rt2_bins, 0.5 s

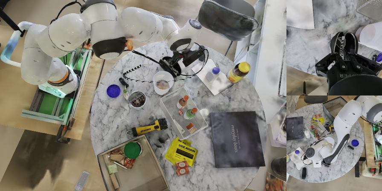R 574 252 53, -14 -18 -97, -62 -75 23, 25. Camera 498 -303 1166, -5 28 -96, 98 19 0

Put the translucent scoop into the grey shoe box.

0 100 130 176 126 126 124 163
